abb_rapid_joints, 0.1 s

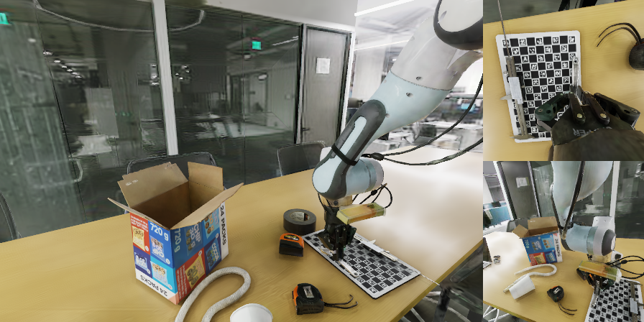R joints -16 32 6 -123 -8 144 -1, 505 -83 28, -19 2 -98, 5 100 1, 16. Camera 58 430 526, 88 -38 -29, -40 -92 -2
MoveAbsJ [-15.9,32.1,6.0,-122.6,-8.5,144.4,-0.7], vmax, fine, tool0;
g_MoveTo 15.6;

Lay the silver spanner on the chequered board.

MoveAbsJ [-15.4,33.5,5.2,-121.1,-9.9,145.0,-0.7], vmax, fine, tool0;
g_MoveTo 0.0;
